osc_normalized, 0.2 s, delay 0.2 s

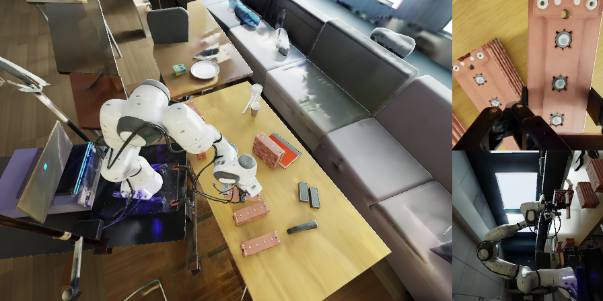R 506 -118 148, 1 -3 -100, 23 97 -3, 61. Camera 379 -481 1173, 6 53 -84, 100 -10 1

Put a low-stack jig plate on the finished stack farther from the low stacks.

[0.053, -0.178, -0.010, -0.003, 0.000, 0.108, 0.55]
